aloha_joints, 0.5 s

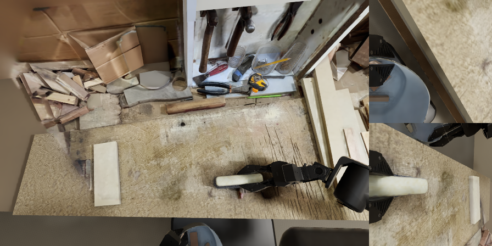R joints -13 -60 43 -137 -26 31 41, 255 -3 45, -7 78 -62, 100 9 0, 35. L joints 102 45 20 -150 18 18 3, 59 218 -56, 38 -32 -87, -57 -82 5, 10. Camera 159 202 864, 36 1 -93, 2 -100 -1
[1.777, 0.789, 0.348, -2.611, 0.322, 0.311, 0.056, 0.09, -0.224, -1.055, 0.757, -2.391, -0.450, 0.547, 0.720, 0.32]

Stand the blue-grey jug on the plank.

[2.054, 0.582, 1.226, -2.745, 0.595, 0.275, -0.624, 0.00, -0.211, -1.082, 0.736, -2.399, -0.479, 0.533, 0.717, 0.65]
